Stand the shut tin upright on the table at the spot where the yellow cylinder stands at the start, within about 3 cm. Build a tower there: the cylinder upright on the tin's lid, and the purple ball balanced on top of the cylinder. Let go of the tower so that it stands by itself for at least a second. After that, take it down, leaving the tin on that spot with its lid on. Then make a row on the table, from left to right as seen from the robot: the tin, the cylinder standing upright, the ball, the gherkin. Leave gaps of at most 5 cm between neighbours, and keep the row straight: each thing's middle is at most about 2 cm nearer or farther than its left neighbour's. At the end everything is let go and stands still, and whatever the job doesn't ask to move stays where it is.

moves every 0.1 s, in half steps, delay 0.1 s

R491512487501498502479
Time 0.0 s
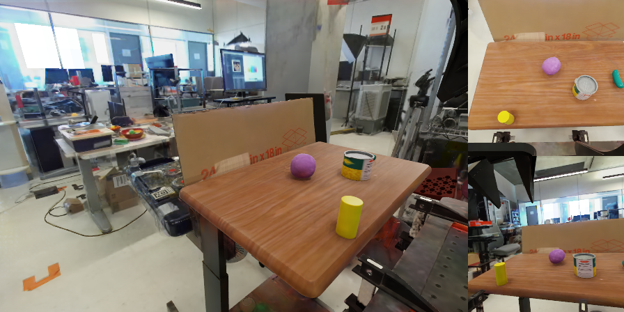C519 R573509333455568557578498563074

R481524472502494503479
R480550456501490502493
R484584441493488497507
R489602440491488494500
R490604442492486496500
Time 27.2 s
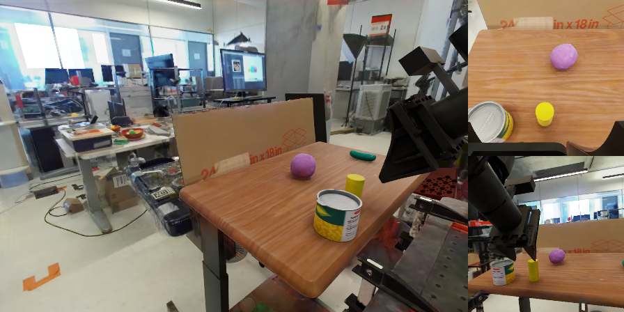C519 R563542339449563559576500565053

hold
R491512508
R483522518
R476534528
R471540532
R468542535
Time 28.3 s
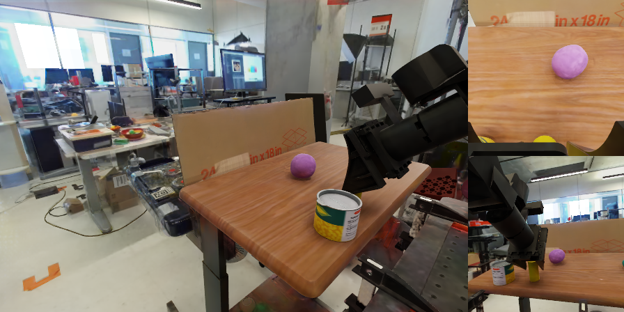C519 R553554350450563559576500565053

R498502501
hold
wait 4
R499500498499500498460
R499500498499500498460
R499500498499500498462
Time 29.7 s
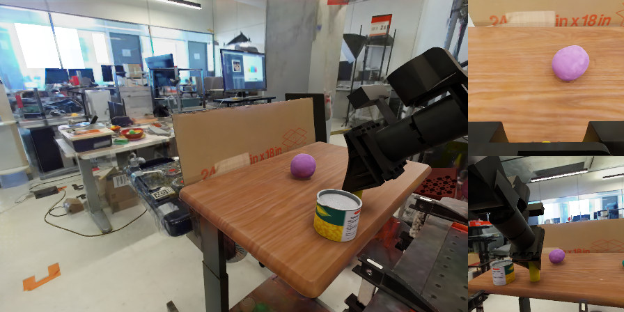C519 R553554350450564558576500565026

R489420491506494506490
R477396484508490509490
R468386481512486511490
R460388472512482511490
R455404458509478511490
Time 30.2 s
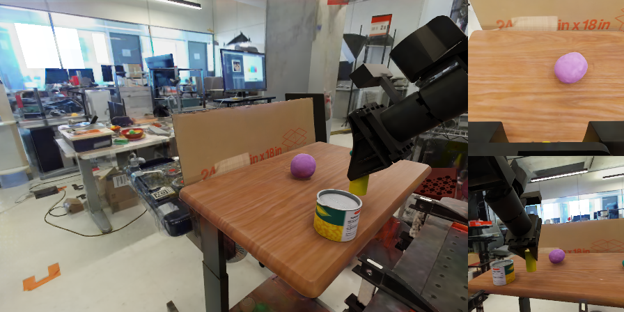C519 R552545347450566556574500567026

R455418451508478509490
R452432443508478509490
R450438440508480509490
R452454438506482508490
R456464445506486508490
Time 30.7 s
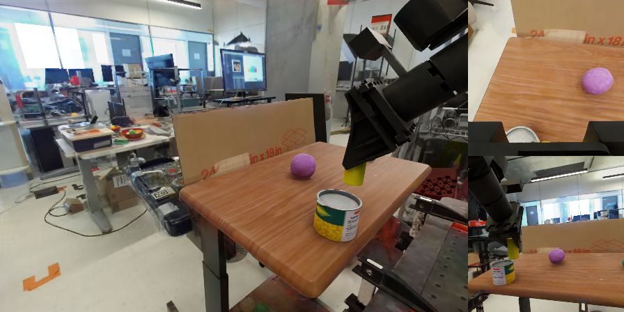C519 R544536337442565549564500577026

R468468459506490508490
R481482474504496507490
R491494487504500507490
R496502493503502505490
R501514490
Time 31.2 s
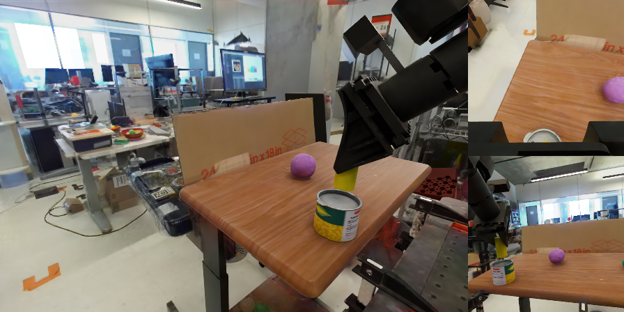C519 R537535332437563546559499581026

R506526487
R508532483496500498490
R509540482494500494490
R509536482494500494490
R510532486495502496490
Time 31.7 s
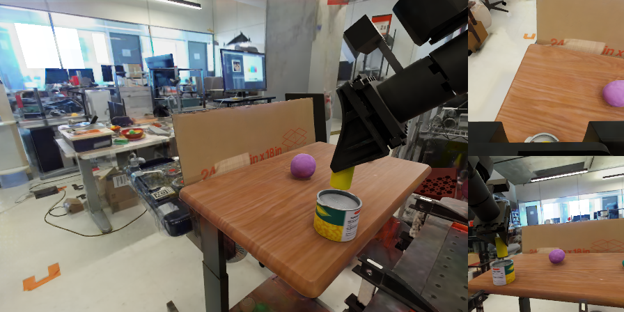C519 R537535332437561547559499581026

R513530491495502496490
R513528491495502496490
R513528491495502496490
R512528489495502496490
R511528488495502496490
R511528488495502496490
R512528489495502496490
R512522492
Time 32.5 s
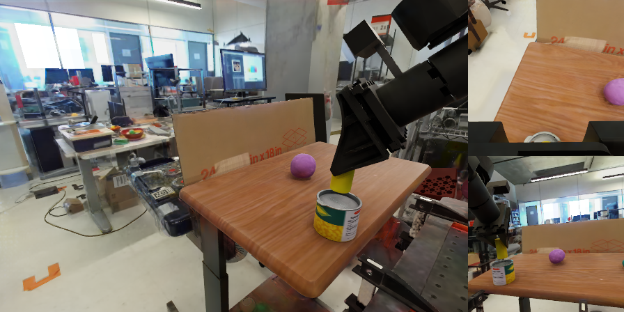C519 R537537331437562546559499581026

R507512496
R503504498
hold
hold
hold
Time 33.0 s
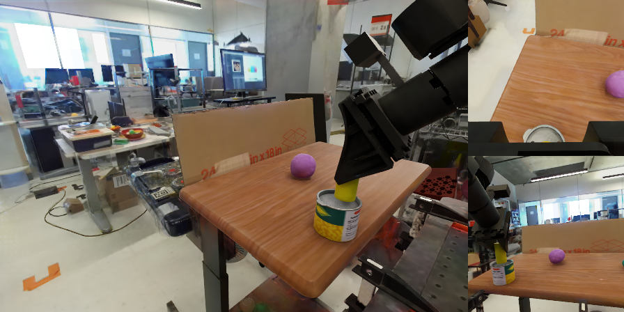C519 R538539330438564546560500580026

hold
R500510500
R498520501
R500520500
R502516499
R502508499
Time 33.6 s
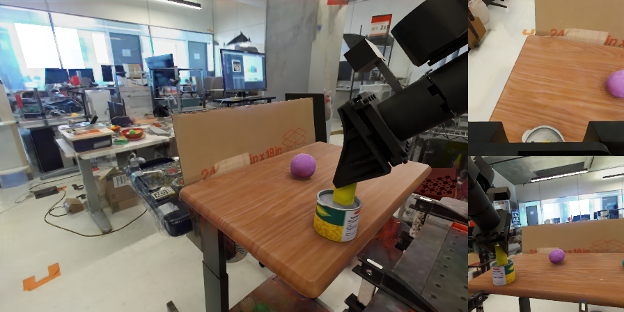C519 R538541331438563546560500580026

hold
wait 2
R499502498500500500522
R499502498500500500522
R500500500500500500521
hold
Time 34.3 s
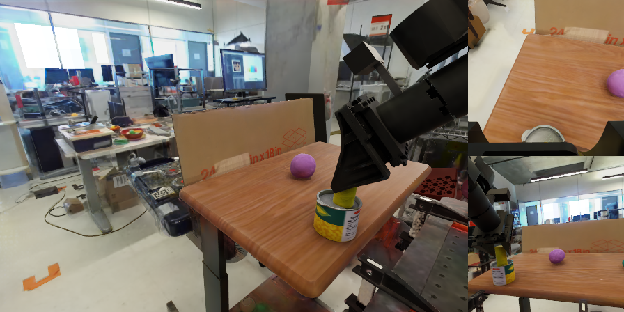C519 R538542331438563546560500580047

hold
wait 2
R509472492501500502500
R517444486502500503500
R529418486503502505500
R529386490511504512500
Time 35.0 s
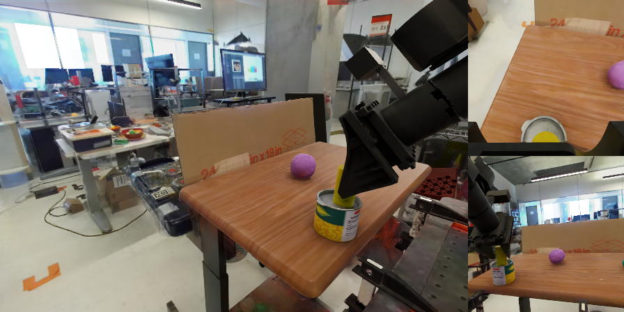C519 R541542328441567544560500580048

R538386511512508514500
R546396529512510514500
R547434555508514509526
R540460572507514507526
R529476577507512507513
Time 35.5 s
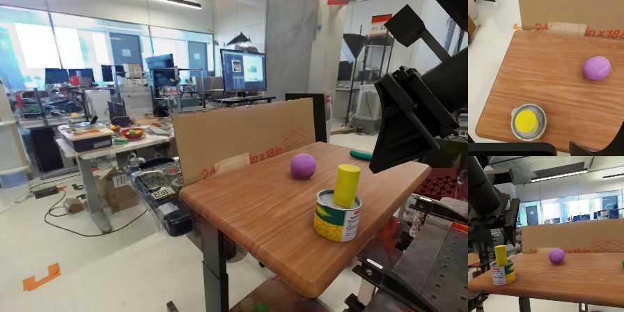C519 R552533331444567549566500575068

R523488581507510507500
R512500586506510506500
R507506587505510504500
R495504590506510506500
R487498593509510506500
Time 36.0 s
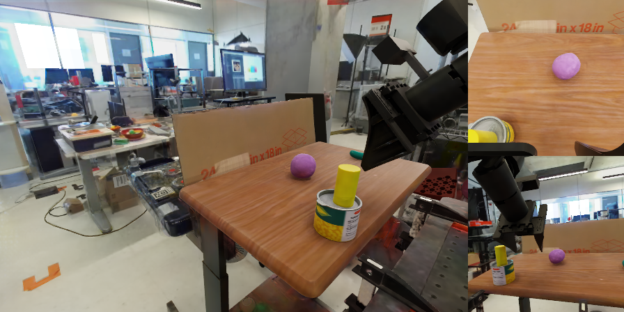C519 R558539345451567555575500566074

R478496594509510506500
R474496592509510506500
R479486569509508506500
R477482563508508504500
R474478563509508506500
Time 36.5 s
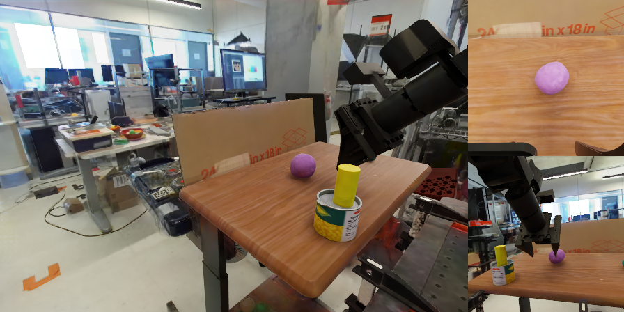C519 R555546358454567558578500562074

R472478567509508506500
R481480554506506506500
R482478548506506506500
R483474547507504507500
R484476544506504506500
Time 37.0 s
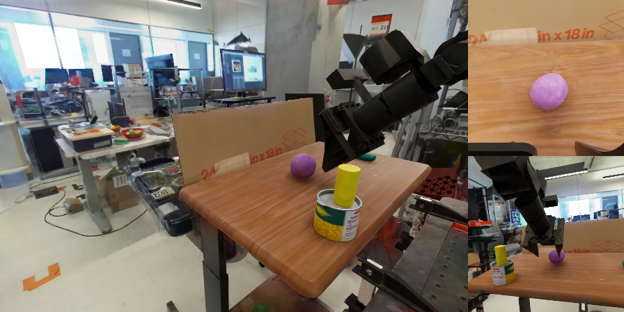C519 R551548365455567559580500561074

R484476542506504506500
R486476540506504506500
R487474538506504506500
R487476538506504506500
R488476537508502504500
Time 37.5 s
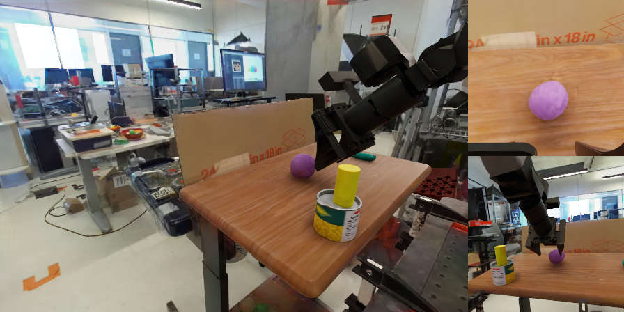C519 R549549369455566560580500560074

R492476532506502506500
R494472528508502504500
R494468528508502504500
R494468528508502504500
R494468528508502504500
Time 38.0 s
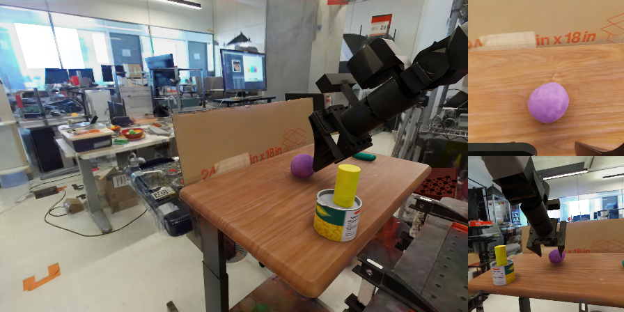C519 R548549370455566560580500560074

R497476521505502504500
R501488512
R501498504
hold
hold
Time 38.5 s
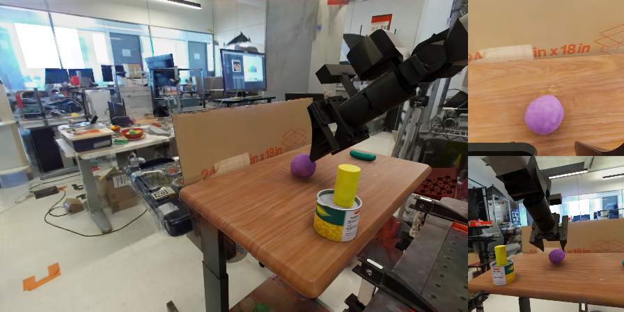C519 R547545373454563563581500559074

hold
hold
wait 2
R491510508
R483522518
R477534530
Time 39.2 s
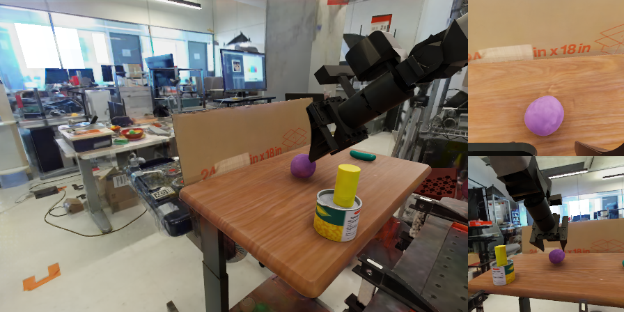C519 R547546374455564562581500559074

R473542535
R469540540
R469536540
R471528536
R475522531
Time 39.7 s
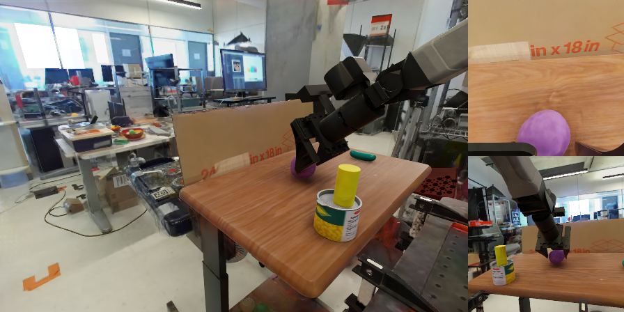C519 R542556381455565561581500559074

R483510518
R489502509
R495496503
R495494503
R495496503
R495496503
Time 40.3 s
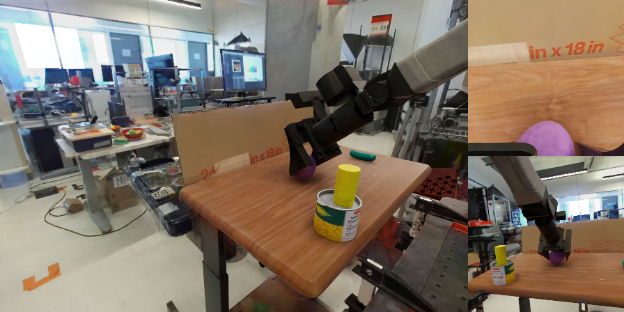C519 R540558384455565562581500559074

R497498502
hold
R497500499500500500460
R499500498500500500460
R499500498500500500460
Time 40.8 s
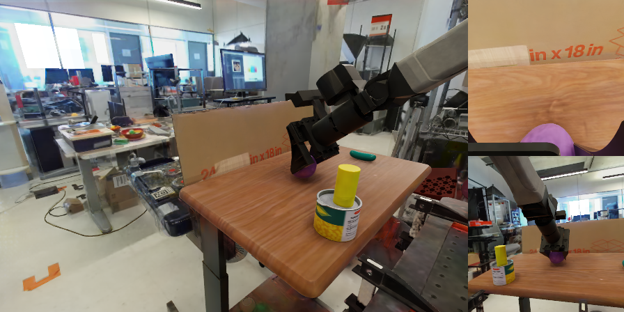C519 R539558384455564562581500559055

R499502498500500500460
R499500498500500500460
R499502498500500500460
R499466498503500501490
R499428498504498502490
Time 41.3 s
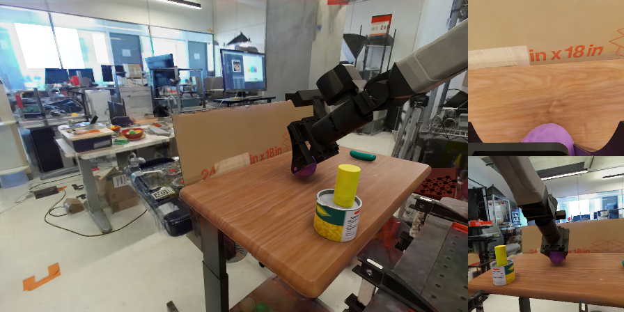C519 R539558384455564562581500559052

R497408478505494504490
R493388461509490506490
R501376444510490508490
R513386426509488506490
R518414408504486502490
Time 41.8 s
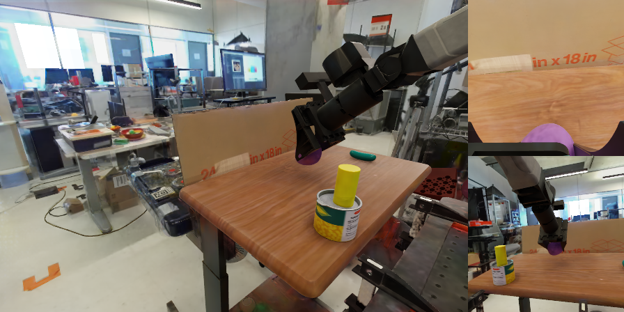C519 R541546381454563562580500559052

R524440402502484499490
R526454398499482498490
R527456400500482500490
R527454400501482502490
R526454398503482501490
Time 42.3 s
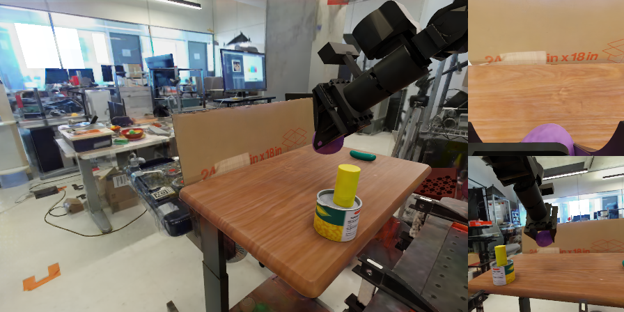C519 R545536366450563560576500564052

R525458397503480501490
R527462396500480500490
R528466397500480500490
R528468397500482500490
R527472396501482502490
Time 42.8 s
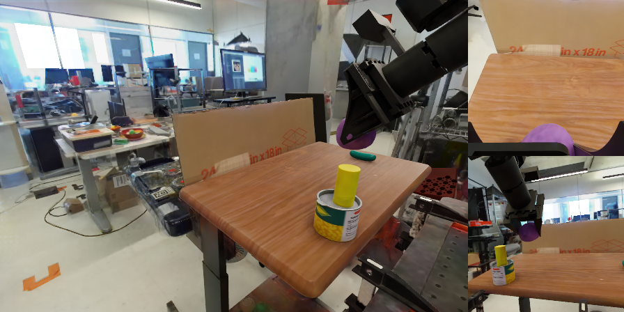C519 R550528349445562556571499571052

R527474396501482502490
R525478397500482500490
R523480398500484500490
R518488426500488500490
R515492432500492500490
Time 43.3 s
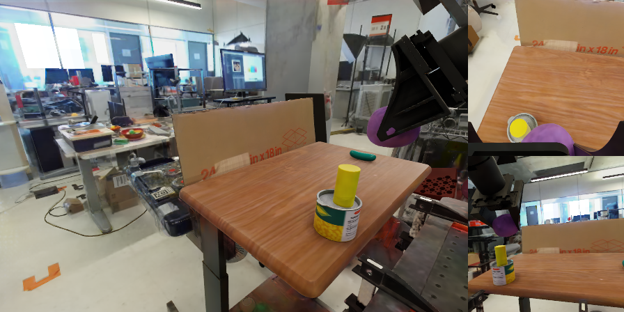C519 R553522332439561551564500577052

R516498437499494498490
R517500431496494498490
R516498448
R505504468
R497512478498500497490
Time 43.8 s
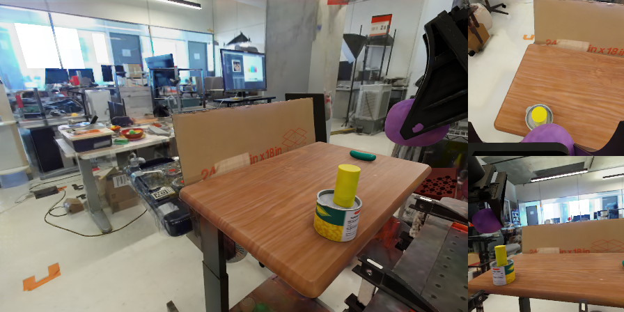C519 R553519323437561548560500580052

R493516483497498495490
R491516487497498495490
R489514491
R487504492496500498490
R488496493
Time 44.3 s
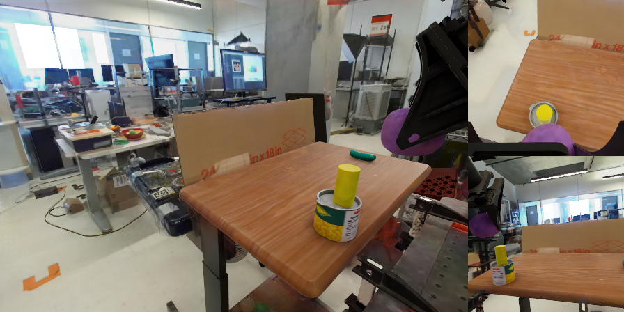C519 R551522321438564546559499581052

R494490499
R502490499
R503492498
R502492496
R501492494
R501492494
R499492496
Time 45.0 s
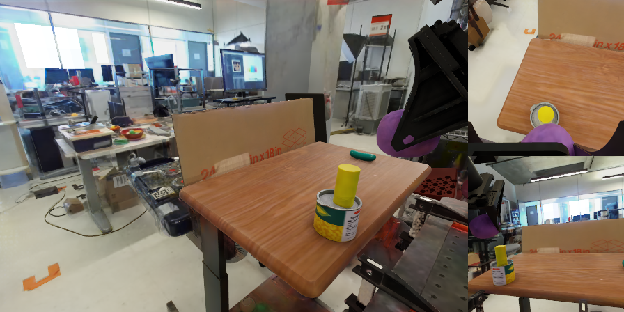C519 R550522322439564546559500581052

R501492497
R501492497
R501492497
R502492499
R500492500
R500492500
R500494500
R500494500
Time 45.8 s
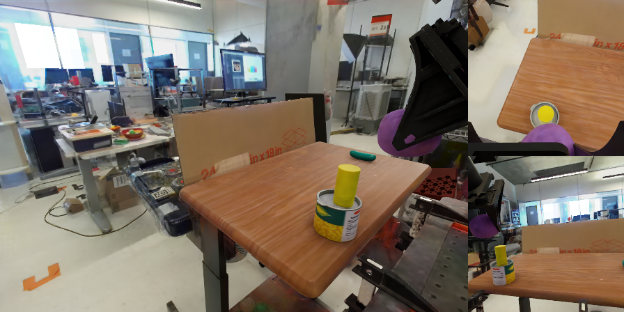C519 R551522321439564546559500581052

hold
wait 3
R488506508
R476512518
R463522527
R456538532
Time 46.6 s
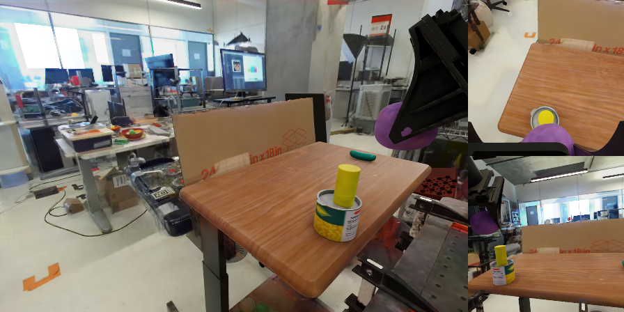C519 R549520323437562547559500580052

R459554529496502493490
R461556528497502495490
R464550526
R469548523
R481538515497500495490
